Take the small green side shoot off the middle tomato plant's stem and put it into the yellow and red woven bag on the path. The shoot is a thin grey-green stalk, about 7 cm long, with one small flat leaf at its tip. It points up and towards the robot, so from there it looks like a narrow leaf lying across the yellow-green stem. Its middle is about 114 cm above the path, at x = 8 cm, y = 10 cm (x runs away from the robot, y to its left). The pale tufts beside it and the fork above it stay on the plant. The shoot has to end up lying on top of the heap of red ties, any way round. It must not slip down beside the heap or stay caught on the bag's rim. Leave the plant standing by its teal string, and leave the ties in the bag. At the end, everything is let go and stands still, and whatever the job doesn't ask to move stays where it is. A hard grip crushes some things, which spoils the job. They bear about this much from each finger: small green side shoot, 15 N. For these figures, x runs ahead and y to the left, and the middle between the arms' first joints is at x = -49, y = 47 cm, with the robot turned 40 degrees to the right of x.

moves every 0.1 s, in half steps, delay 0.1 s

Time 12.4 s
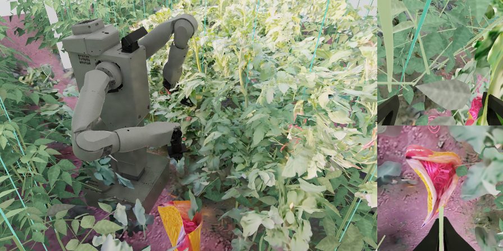C534 R486761539505599509597493525005e397683473 L509734650573562469494461408089e500599639

R494576494506512498500e481544511
R490588497505514496500
R484594497506514498500
R483580500506510500500
R492548501504506501500
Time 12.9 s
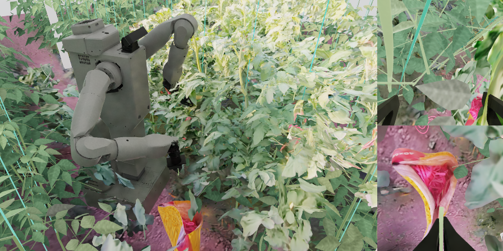C534 R487778537512599511598486516005e393690475 L509734650573562469494461408089e500599639

R492538501504506501500
R498536501503508497500
R497536499504508499500
R490534502503506501500e490522508
R490528502e490520508
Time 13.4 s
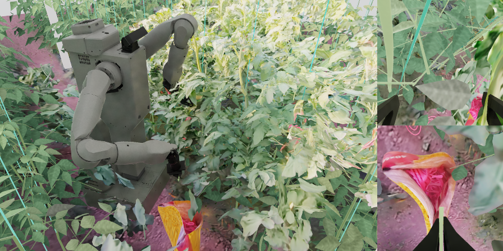C534 R488786537517598513598482510004e392694476 L509734650573562469494461408089e500599639

R490526502503504501500
R494522500
R496518499503504501500
R494518502
R492518501503502501500
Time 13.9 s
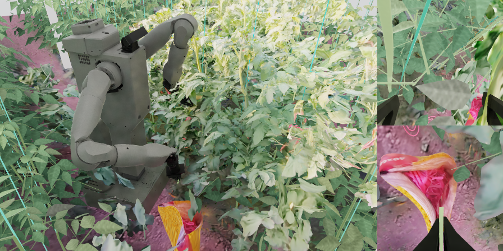C534 R487791537519597514598480507004e391697477 L509734650573562469494461408089e500599639

R494512500
R494506500
R494504500
R494504500
R496502501
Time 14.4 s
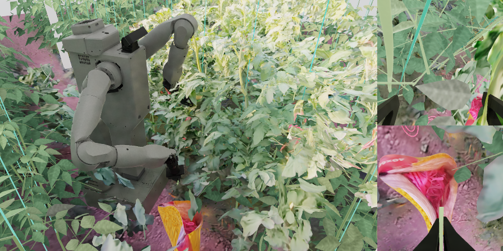C534 R487793537519597514598480506004e390698477 L509734650573562469494461408089e500599639

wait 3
R499528504
R503556508499498498500
R508572510
R503576514500500500500
R510574509500504500500
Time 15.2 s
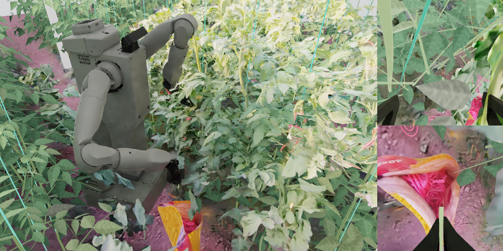C534 R488805538520597515598479505004e393703480 L509734650573562469494461408089e500599639

R515572505500506500500
R516572503500508500500
R514570503500510500500
R515570501501514502500e512552534
R517570500501516504500e512554538
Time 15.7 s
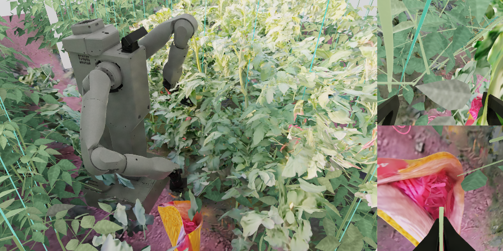C534 R492820537521597513598479499004e398712486 L509734650573562469494461408089e500599639

R515574499501520504500
R513574500501522504500
R516572496504526505500
R521570493503528503500
R522568490501532504500
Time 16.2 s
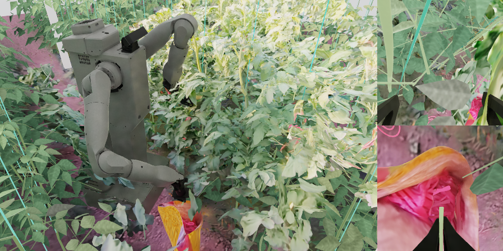C534 R497838536520597512596482479004e401724495 L509734650573562469494461408089e500599639

R518570491502534506500
R514570493504536505500
R514568493504538505500
R510564492505538507500
R510560492504538505500
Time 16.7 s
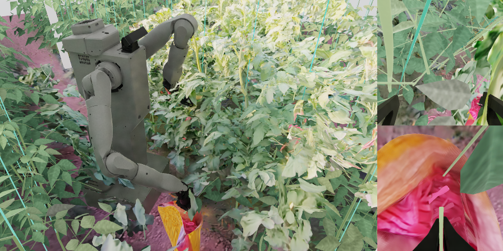C534 R502854532520598509585487449004e406735507 L509734650573562469494461408089e500599639

R508554493504538505500e509544561
R506554494504538505500
R499556496505538507500
R497552499503536508500
R499532503501522504500
